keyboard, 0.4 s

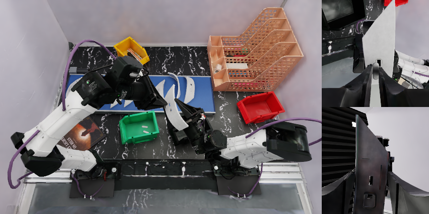R 47 631 357, -50 -32 81, -68 72 -15, 48. L 10 604 354, 65 67 34, 65 -73 20, 8. Camera 946, 1 87 49, 100 -1 0

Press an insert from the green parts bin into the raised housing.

R> x42 L> d4 f2 q1 x8
